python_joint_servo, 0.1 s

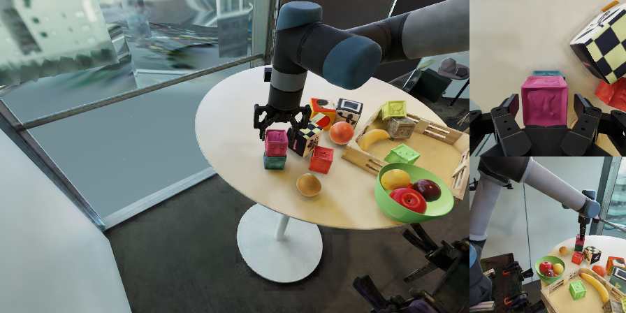R joints -182 -61 90 -119 -90 33, 654 108 104, 0 0 -100, -58 -81 0, 70. Camera 334 467 507, 57 -39 -72, -57 -82 0
arm.servo_j([-3.181, -1.065, 1.567, -2.072, -1.573, 0.578])
arm.gripper.move(0.070)

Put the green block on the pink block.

arm.servo_j([-3.181, -1.068, 1.566, -2.067, -1.575, 0.579])
